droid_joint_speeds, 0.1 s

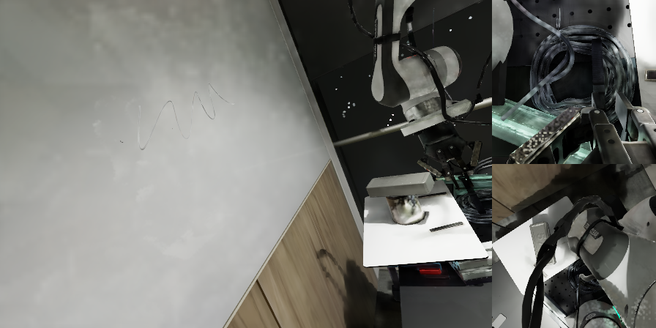R joints -31 -3 -6 -172 25 145 30, 177 -83 66, -14 43 -89, 99 3 -14, 20. Camera 218 609 435, 60 -78 -18, -76 -49 -42

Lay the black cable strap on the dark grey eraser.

[-0.02, -0.01, 0.00, -0.02, 0.01, 0.02, -0.06, 0.78]
